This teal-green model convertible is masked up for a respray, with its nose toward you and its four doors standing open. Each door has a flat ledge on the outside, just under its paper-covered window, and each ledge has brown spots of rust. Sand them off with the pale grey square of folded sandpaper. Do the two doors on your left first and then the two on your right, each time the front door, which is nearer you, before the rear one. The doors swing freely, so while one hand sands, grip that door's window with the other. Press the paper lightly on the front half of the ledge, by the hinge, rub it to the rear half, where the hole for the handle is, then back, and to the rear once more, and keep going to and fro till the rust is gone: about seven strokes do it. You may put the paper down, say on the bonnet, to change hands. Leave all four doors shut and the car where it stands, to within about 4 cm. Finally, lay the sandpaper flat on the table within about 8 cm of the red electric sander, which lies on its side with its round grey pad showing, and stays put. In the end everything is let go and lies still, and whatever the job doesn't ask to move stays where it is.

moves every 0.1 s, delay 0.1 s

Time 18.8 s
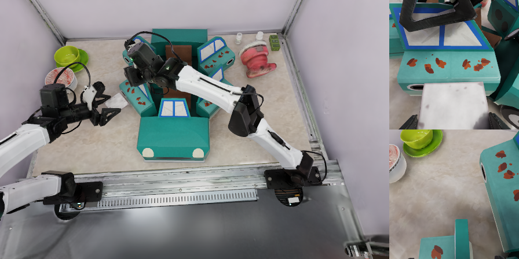C565 R441663385439558555576523561059 L427671354569547555563498423069

L501497501
L500498501
R499497498
R499495498
R499495498 L500502499
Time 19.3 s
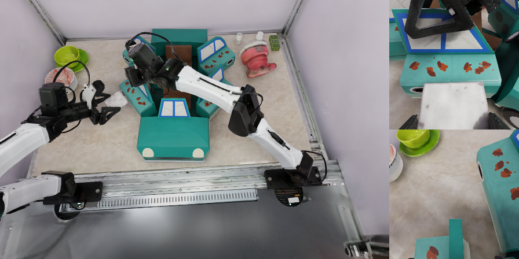C565 R442664386440558555577523560059 L427670355569546556563499423069

R499495498 L500502499
R499495498 L500502499
R500495498 L500502499
R500496499 L500502499
R500496499 L500502499
R500494499 L500502499
R500493499 L500502499
R500494499 L500502499
R500494500500500501485 L512491503506508501490
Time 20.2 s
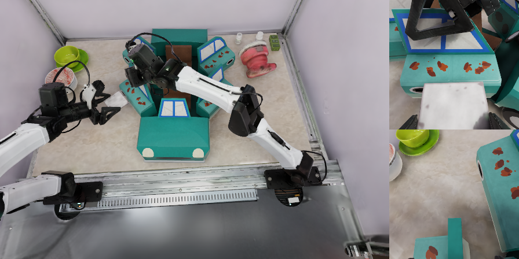C565 R442665386440558555577522560059 L427670355569546556563499423069

R500494499500500501485 L524481507513515502490
R500494500500500501476 L533482508514520503490
R500494499500500501485 L537487506514522503490
R500494500500500501479 L532495504511519502490
R500494499500500501487 L528499504510517501490
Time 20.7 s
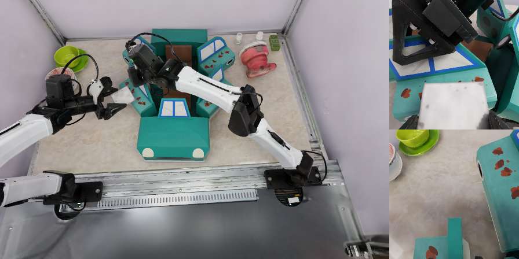C565 R442665386440558555577522560026 L436667358576544547549509413069

R500494500500500501475 L521511501504513501490
R500496499500500500482 L517521498500510501490
R500498500500500500492 L512518496499507501490
R500498501501500500492 L508510496500505500490
R499498501502499500492 L506502496502504499490
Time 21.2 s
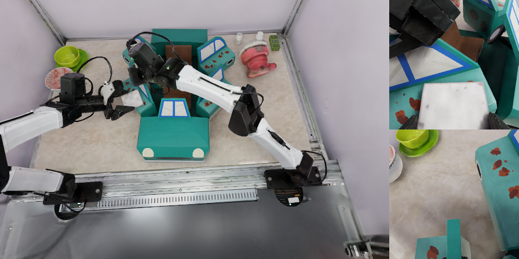C565 R442664386440559554577524559009 L440673358579547539540508409069

R499498501 L505500497502503499490
R499498501 L505500496502503499490
R499498501 L505501496502503499490
R499498501 L504501496501503499490
R499498501 L502502497
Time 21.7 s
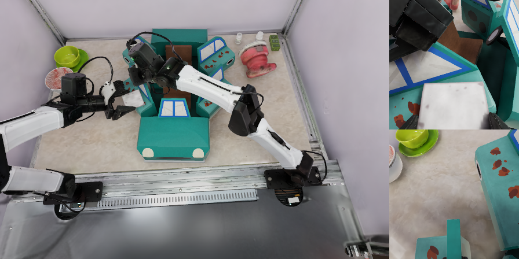C565 R442664386440559554577524559009 L441672358580545539539511408069

R499498501 L500504497
R499498501 L500505497
R499498501 L499505497
L499504498
L499502499
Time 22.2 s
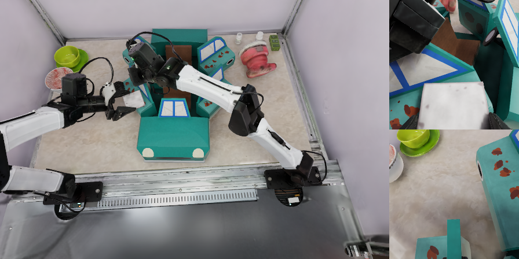C565 R442664386439559554576524560009 L442673358581545538537510408069

hold
hold
R500499500500500500492 L489513504499494508490
R500500500 L479526507497489516490
L467527522488470513490
L458524534479452507490
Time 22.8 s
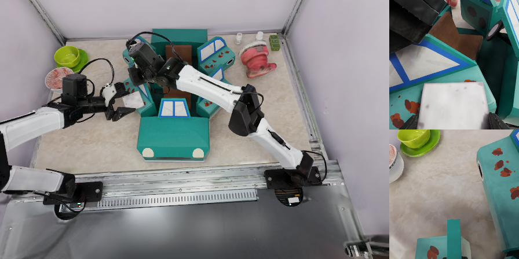C565 R442664386439558554576524560009 L440675358578549540540511409069

L452520541472438497490
L444518548470427493490
L456517536476446496490
L466520523482466500490
L479524499494495509490
